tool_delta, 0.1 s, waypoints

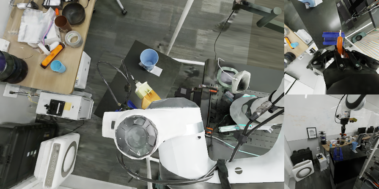R -19 605 -23, -3 100 4, 65 5 -76, 19. Camera 906, 0 99 12, 100 0 0

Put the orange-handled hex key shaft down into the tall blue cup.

R525480501497499500481
